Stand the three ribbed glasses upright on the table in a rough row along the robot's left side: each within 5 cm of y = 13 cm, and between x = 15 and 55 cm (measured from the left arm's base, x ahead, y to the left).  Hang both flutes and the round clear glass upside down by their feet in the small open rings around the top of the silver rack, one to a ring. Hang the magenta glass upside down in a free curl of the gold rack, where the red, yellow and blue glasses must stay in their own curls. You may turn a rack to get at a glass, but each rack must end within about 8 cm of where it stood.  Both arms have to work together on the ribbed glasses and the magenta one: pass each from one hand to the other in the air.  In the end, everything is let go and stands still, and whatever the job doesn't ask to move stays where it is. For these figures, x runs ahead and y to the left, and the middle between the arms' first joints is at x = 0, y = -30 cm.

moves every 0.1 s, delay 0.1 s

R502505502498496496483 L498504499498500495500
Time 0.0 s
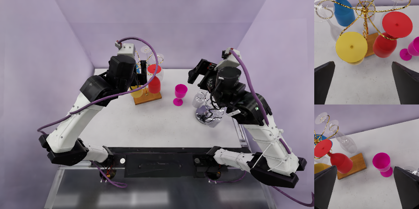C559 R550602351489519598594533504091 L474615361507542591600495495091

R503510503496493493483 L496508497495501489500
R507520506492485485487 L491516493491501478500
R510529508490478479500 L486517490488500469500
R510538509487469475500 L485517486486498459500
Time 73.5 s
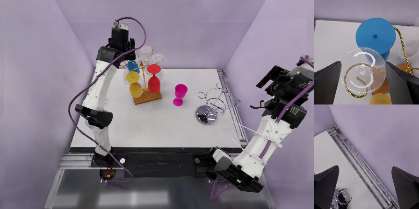C559 R632609344555523581583500444085 L454625407484548586599509514070

L513503490498501497490
L510503493498500497490
L507502494
L507502495
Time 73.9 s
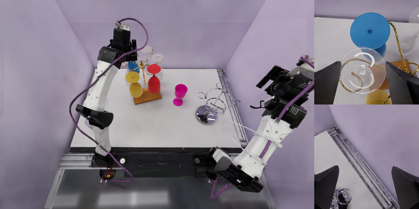C559 R632609344555523581583500444085 L455625405485549586599508513070

L507502496
L507504497
L506503497
L504503498
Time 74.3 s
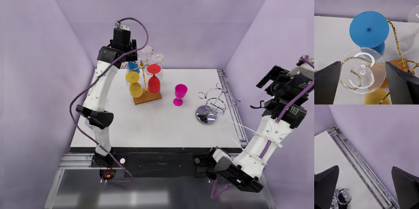C559 R632609344555523581583500444085 L456625405485549586599506513070

L502502499
L500502500
hold
hold
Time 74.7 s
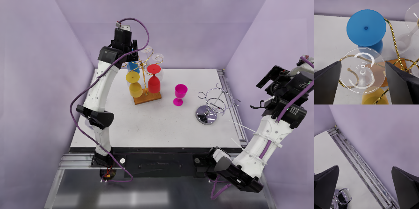C559 R632609344555523581583500444085 L457625404486550586599505513070

hold
L502501496503499503490
L504501491505498504490
L505498486509497506490
L503480483516496505490
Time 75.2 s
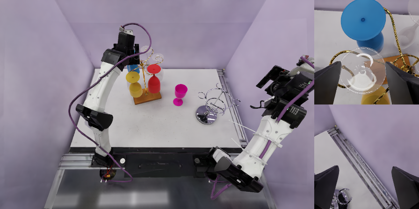C559 R632609344555523581583500444085 L458631403484552584599510513070

L501476480518497504490
L498475482519497504490
L489474485518496503490
L483473485517495503490
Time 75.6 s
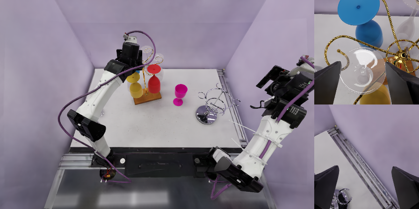C559 R632609344555523581583500444085 L461631396481542589598513514070

L476476487513495500490
L472478489510495498490
L469479491507496496490
L467483492504496494490
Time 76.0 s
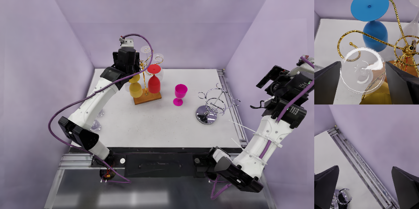C559 R632609344555523581583500444085 L456628392479536591598512518070

L465488491501497495490
L466491488499499496490
L479492473496505500490
L490490460494510503490
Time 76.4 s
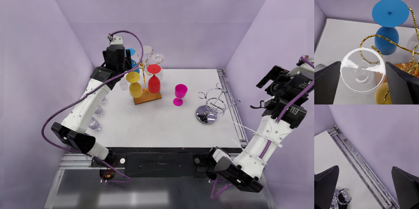C559 R632609344555523581583500444085 L448625390477536591597508521070

L509489441492517505490
L520488428491522506490
L541496425491528504490
L553505427491530501490
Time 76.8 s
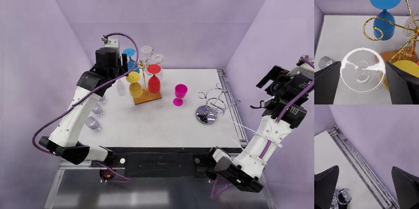C559 R632609344555523581583500444085 L450619375490539591599509507070

L564514440492531498490
L571520450493531496490
L577521461495531495490
L581518466497531494490
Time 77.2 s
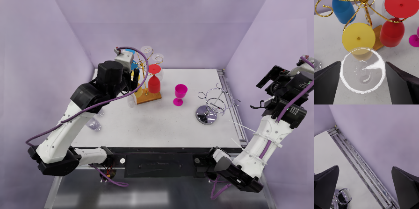C559 R632609344555523581583500444085 L474622354524546586595507469070

L584511470500531493490
L587504474501531492490
L591505477502531493490
L592507478501532495490
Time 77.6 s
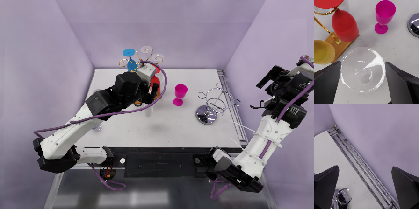C559 R632609344555523581583500444085 L496626345548547574583502444070

L592506476502533496490
L592501475503534495490
L592493475503534493490
L592487474503534492490
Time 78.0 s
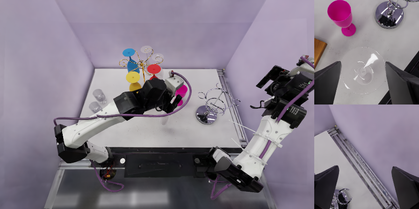C559 R632609344555523581583500444085 L524636338567552553562500422070

L592488473503534492490
L591492472502534493490
L589498471502533493490
L587501472501533493490
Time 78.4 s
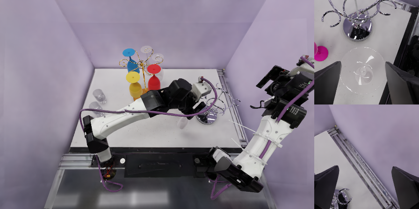C559 R632609344555523581583500444085 L552638332581551530537497407070

L578504475502530492490
L570504478502527492490
L550503482503522493490
L537499486504517493490
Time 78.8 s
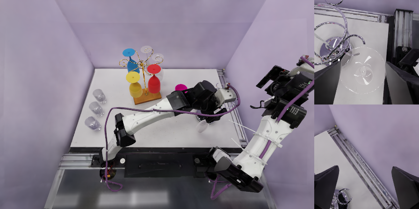C559 R632609344555523581583500444085 L579643327589546508512495401070

L517496489503512495490
L506490492503508496490
L500488493502506496490
L499486495503505496490
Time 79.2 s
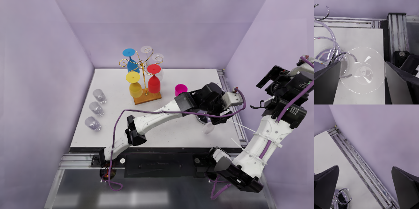C559 R632609344555523581583500444085 L586646324590544500503495400070

L500486496503504496490
L500485497503504496490
L500485497502503496490
L500485498502503496490
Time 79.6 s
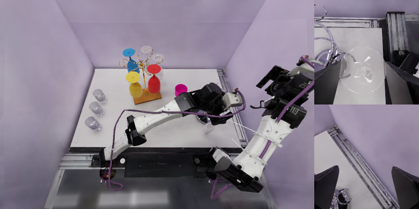C559 R632609344555523581583500444085 L586646324590543498500496400070

L500489499501501497490
L499493500
L499496501
L499497501
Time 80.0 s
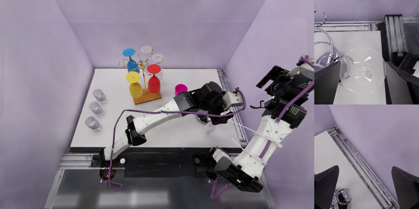C559 R632609344555523581583500444085 L586644323591541497498497400070

L499497501
L499497501
L499497501
L499497501
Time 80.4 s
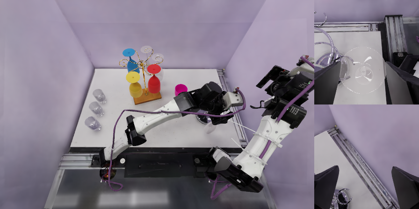C559 R632609344555523581583500444085 L586644323591541497498497400070

L499497500
L499498501
hold
L500502501
L500504501
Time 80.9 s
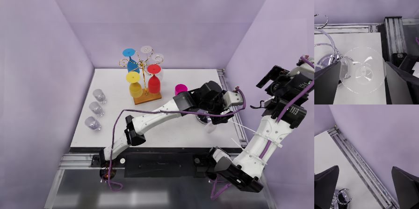C559 R632609344555523581583500444085 L586642323592540498498498400070

L500504501
L500504501
hold
hold
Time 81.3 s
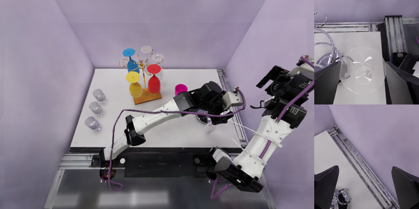C559 R632609344555523581583500444085 L586643323591541497498497400070

hold
L499500508
L498501515501499499490
L500503519
L503508522502500499490
L505510524502500498490
L508515523502502498490
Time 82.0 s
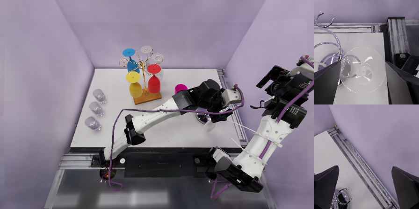C559 R632609344555523581583500444085 L585641327592539500500498400070

L510525519502503500490
L512532517502504501490
L511535512501504503490
L509536508500505504490
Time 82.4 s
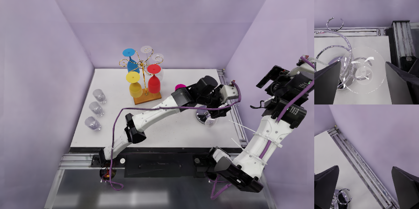C559 R632609344555523581583500444085 L586641332593536500500501400070

L508535505499504505490
L507533505499504505490
L506531506499503504490
L505528506499502504490
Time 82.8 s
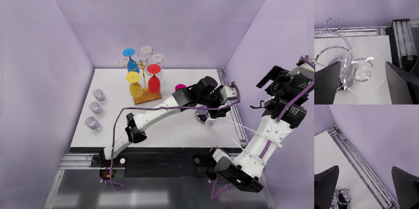C559 R632609344555523581583500444085 L587643331593537498498501400070

L504524506499502503490
L503518505500502502490
L503516505
L503517504
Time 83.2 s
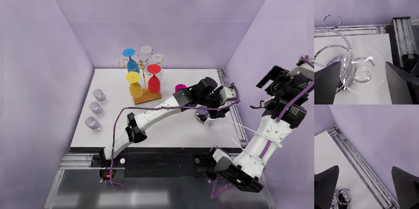C559 R632609344555523581583500444085 L587646332593537497497501400070

L503515501
L502512500
L501504499
hold
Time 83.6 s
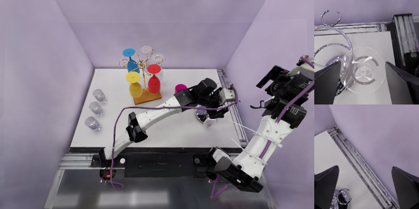C559 R632609344555523581583500444085 L588649333592538496496501400070

hold
hold
L500501499499500501514
L500501499499500501512
L500501499499500501510
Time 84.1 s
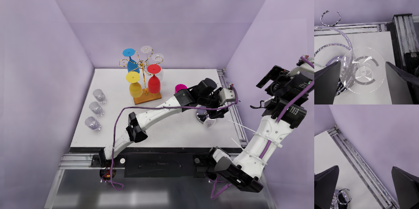C559 R632609344555523581583500444085 L589650333592538496496501400082

L498498498
L497494498
L497492498
L498494498
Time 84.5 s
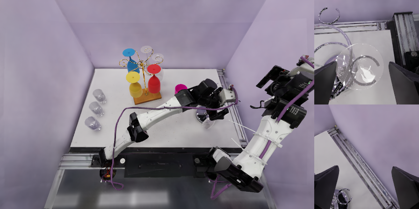C559 R632609344555523581583500444085 L588651333592540496496500400082

L499497499
L496487499500499498500
L493478500501499496500
L487469503501497496500
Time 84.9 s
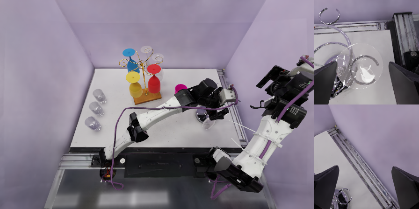C559 R632609344555523581583500444085 L588651333592540496496500400082

L482460505501495496500
L470454514499488498500
L460454522498480502500
L443454534497470505500
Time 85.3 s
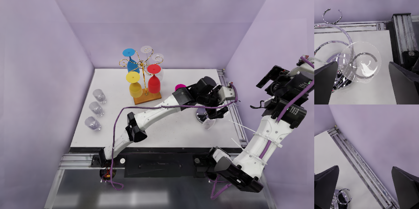C559 R632609344555523581583500444085 L585646334592540498499499400082

L431456542496462507500
L420461546496455509500
L415467549496451509500
L413479550496449510500
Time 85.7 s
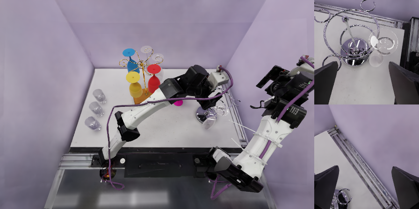C559 R632609344555523581583500444085 L566632344586545525530497404082

L412487550497449510500
L408486550499448508500
L404480548501448505500
L401474545504449502500
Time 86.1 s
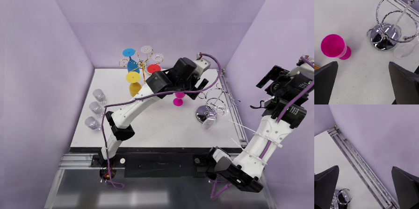C559 R632609344555523581583500444085 L540629359558555560572500430082

L400473544506449501500
L401478543506450500500
L403485542506450501500
L404491541506451500500
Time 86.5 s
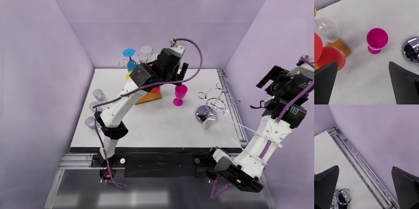C559 R632609344555523581583500444085 L513622371527551582595501468082

L403491539506452500500
L403491538508453499500
L402492536509454499500
L406501535508455501500
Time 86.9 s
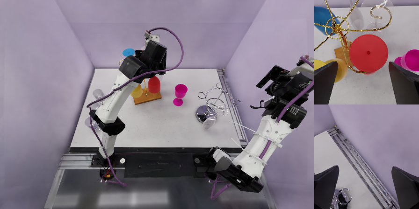C559 R632609344555523581583500444085 L486620383491547588599500510082

L408507532507456503500
L417508528507460504500
L428513526506464505500
L445514520505472505500
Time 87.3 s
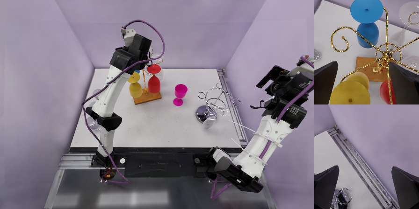C559 R632609344555523581583500444085 L464621391462543582591498542082

L458511514504478505500
L472505507503485504500
L483501504503489504500
L489502502502492504500
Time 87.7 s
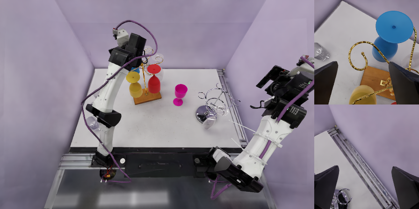C559 R632609344555523581583500444085 L454624395449541575582498557082

L490503500501493505500
L490503499500494505500
L490503499500494505500
L491499499501495503500
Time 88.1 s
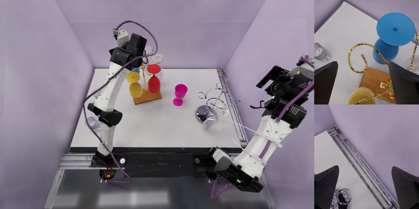C559 R632609344555523581583500444085 L453625396446540574581499559082

L493499499501496503500
L495500499
L497501499
hold
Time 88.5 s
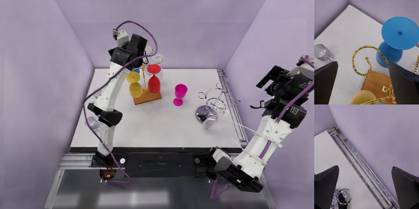C559 R632609344555523581583500444085 L451625395442538572578501562082

hold
hold
hold
L497505502499500499476
L493511505498499499476
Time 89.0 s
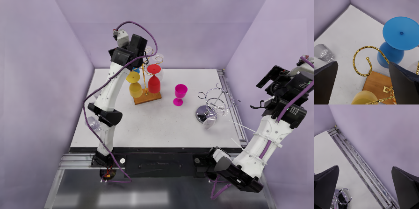C559 R632609344555523581583500444085 L451625396442538572578501563078

L492515506499498498483
L494512506501499496500
L499507504503500495500
L503503503505502494500
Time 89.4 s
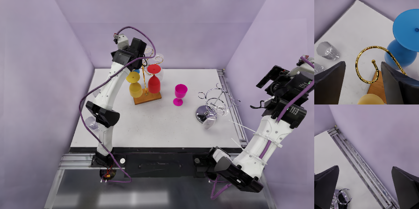C559 R632609344555523581583500444085 L447632396438540567575508565058

L506502503505502494500
L506504503505502495500
L507500505505502495500
L507499504504503495500
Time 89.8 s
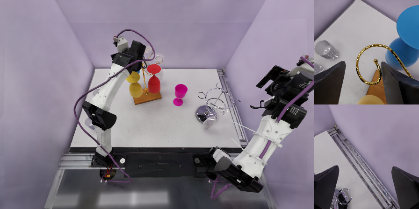C559 R632609344555523581583500444085 L447635396438540567575506566058

L507495504504503495500
L506494502503503496500
L505494501503503496500
L505495501502503496500
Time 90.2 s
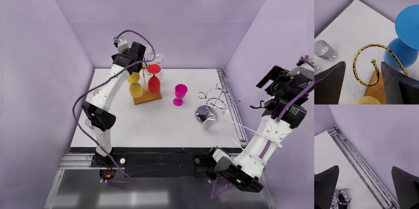C559 R632609344555523581583500444085 L447636397438539568575504566058

L504496501501502497500
L504496501
L503498501
L502498501
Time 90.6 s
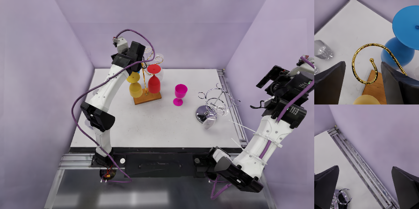C559 R632609344555523581583500444085 L448635397441540570576501564058

hold
L501503500
L500504500
L501506500
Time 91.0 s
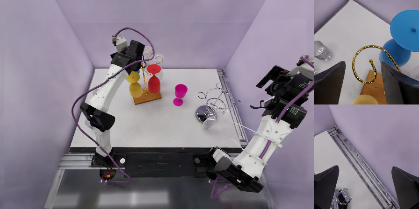C559 R632609344555523581583500444085 L448633397441540571577499564058

L501506501
L501505502
L501504502
L501502501
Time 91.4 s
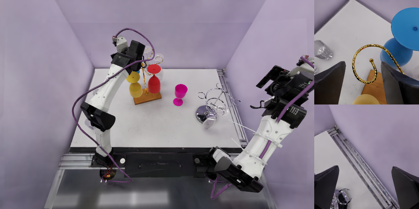C559 R632609344555523581583500444085 L448634397441540570577501564058

hold
hold
hold
L500498500501500500466
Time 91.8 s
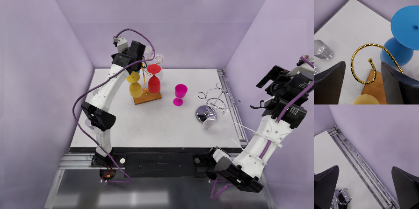C559 R632609344555523581583500444085 L448635397441541570577501564058

L499498500501500500466
L499498500501500500476
L499498499501500500490
L500498499501500500490
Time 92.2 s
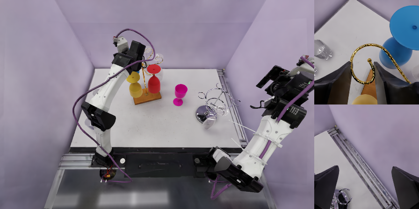C559 R632609344555523581583500444085 L448635397441541570577501564035

L500499499501500500490
hold
hold
L499500501500502500490
L500501503499503500490
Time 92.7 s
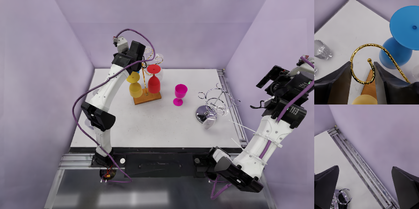C559 R632609344555523581583500444085 L448635397441540570577501564035

L501501505499506500490
L501501506499509500490
L502501509499513500490
L503502510498515500490
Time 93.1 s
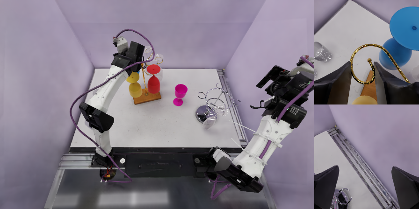C559 R632609344555523581583500444085 L448635398444539573579500561035

L505501513497518500490
L506502515497519500490
L509501516498522500490
L512502516498524500490
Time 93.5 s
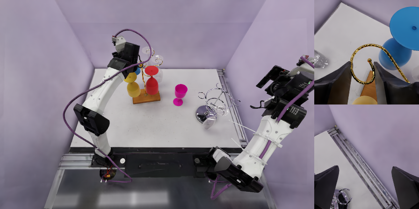C559 R632609344555523581583500444085 L447635401451539578585500553035

L515502517498526500490
L517501517498527500490
L520501518498529500490
L522502517498530500490
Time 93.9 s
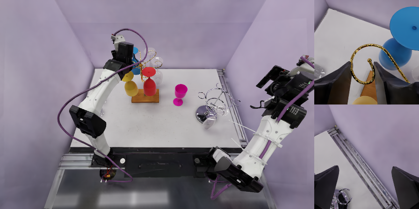C559 R632609344555523581583500444085 L448635405464539585592501539035

L526502516498532500490
L528502515498533500490
L531502514498534500490
L533502513498534500490
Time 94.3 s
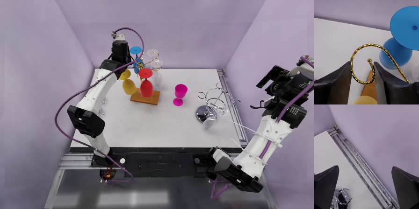C559 R632609344555523581583500444085 L450635411484540590599501516035

L534502513499534499490
L535502514499534499490
L537501514499534499490
L538501514499534499490
